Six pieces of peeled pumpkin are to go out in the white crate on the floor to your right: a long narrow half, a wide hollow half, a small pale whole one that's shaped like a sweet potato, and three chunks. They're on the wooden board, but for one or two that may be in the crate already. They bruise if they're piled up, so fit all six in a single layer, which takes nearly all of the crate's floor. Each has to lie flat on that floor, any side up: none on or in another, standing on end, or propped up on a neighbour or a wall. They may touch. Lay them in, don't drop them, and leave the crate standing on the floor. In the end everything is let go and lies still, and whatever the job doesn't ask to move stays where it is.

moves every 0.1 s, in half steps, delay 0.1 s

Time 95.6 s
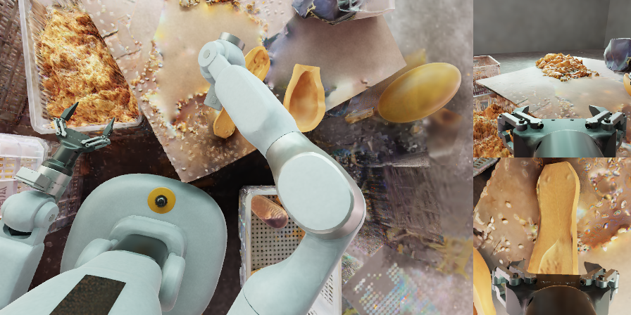C582 R531703315529595511412522542100e541581238 L427680294538526589592499461102e368658141

R498522496
R502520500
R504520498
R504518498
R502514500e508522498
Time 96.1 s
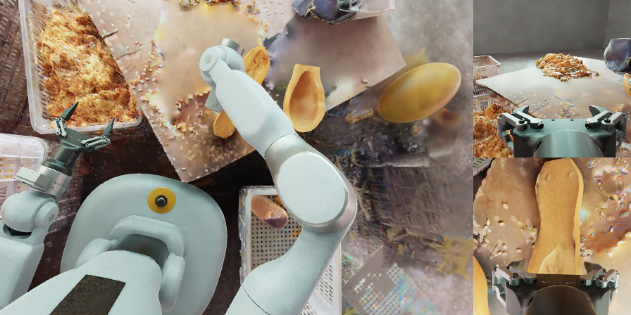C582 R531708314529595510412522543100e542587238 L427680294538526589592499461102e368658141

R502514500e508524496
R498516498
R500516498
R500510500500500500460
R500504500500500500460
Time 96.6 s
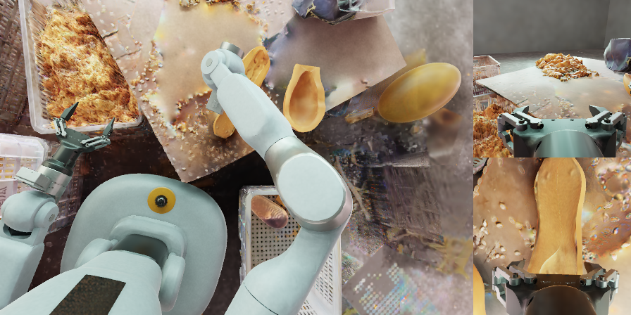C582 R532711314529595510412522543092e543590238 L427680294538526589592499461102e368658141

R498500500500500500460
R502500500500500500460
R502500500500500500460
R502500500500500498460
hold
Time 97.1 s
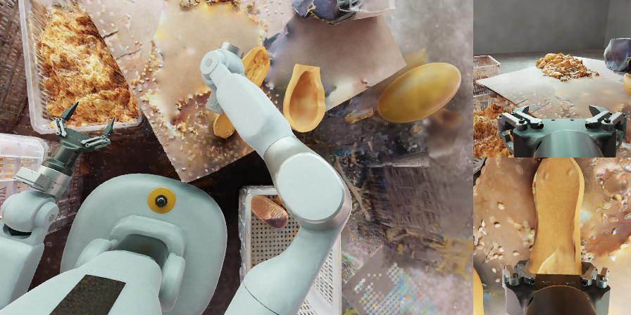C582 R531711314529595510412522543081e543589237 L427680294538526589592499461102e368658141

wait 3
R502484500
R502468500
R500436502
R499408512
R497382516e531448476
R497370510e532444470
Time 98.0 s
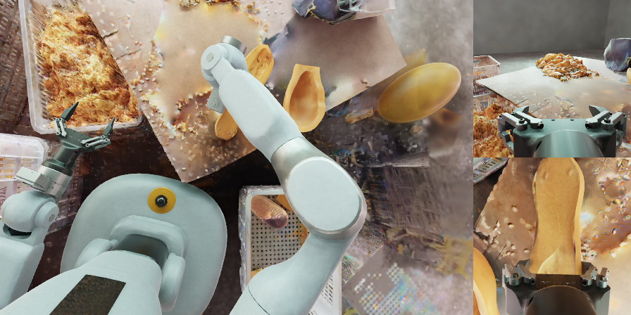C582 R533697311530595508413524542081e547582234 L427680294538526589592499461102e368658141

R503382486506500504490
R514394463506498502490
R523428447
R519454449
R519476443
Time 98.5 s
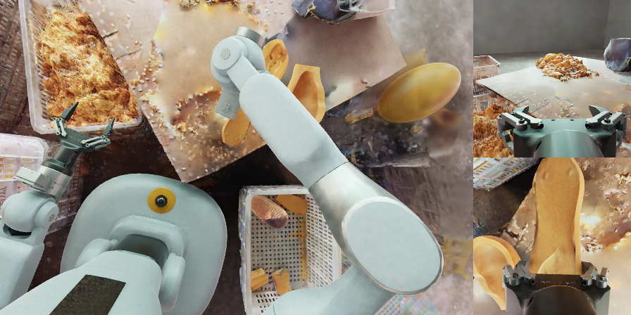C582 R537679301529595509413523543081e558571223 L427680294538526589592499461102e368658141

R522484441
R522488441e535474450
R523492443e531476450
R525492444
R523494443
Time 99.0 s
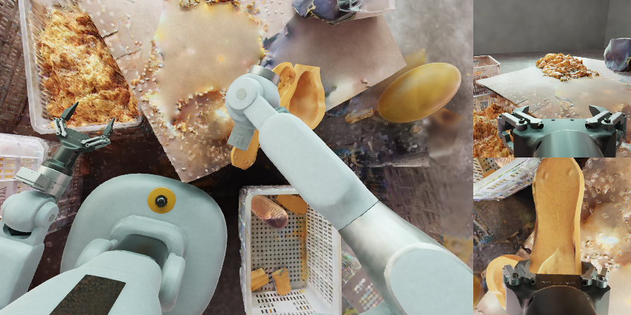C582 R544679284529595509413523543081e568567210 L427680294538526589592499461102e368658141

R520494441
R521494443
R523494443
R523494443
R523496443
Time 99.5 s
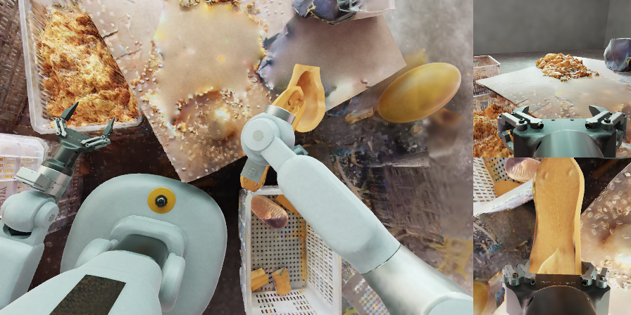C582 R551680267529595509412523543081e576568195 L427680294538526589592499461102e368658141

R523496443
R523496443
R521496443
R521496443
R523496443
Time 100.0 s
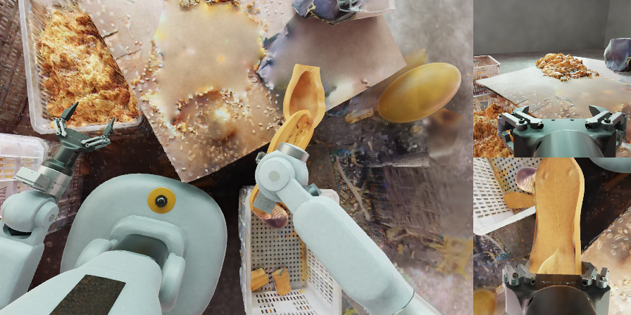C582 R557682251529595509413523543081e582572176 L427680294538526589592499461102e368658141

R523496443
R523496443
R523496443
R523496443
R521496445
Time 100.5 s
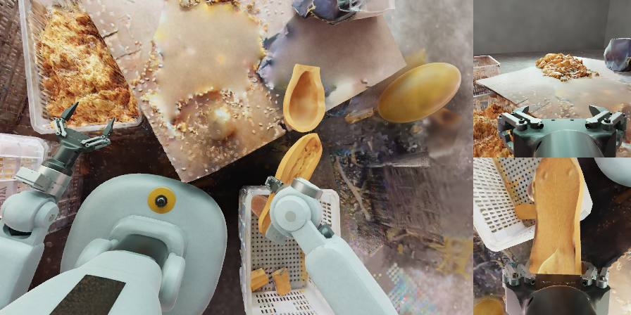C582 R564683234529595509412523542081e584582153 L427680294538526589592499461102e368658141

R521498445
R523498445
R523498445
R523496447
R525494448
